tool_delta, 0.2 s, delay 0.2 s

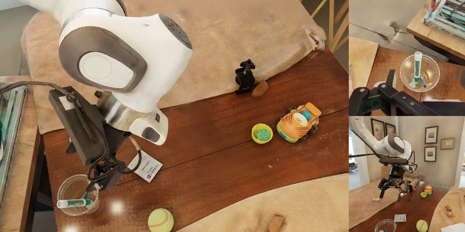R -188 558 164, -56 73 -39, -57 1 82, 89. Camera 785, 0 89 46, 100 0 0

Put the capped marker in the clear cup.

R499499501499500500500
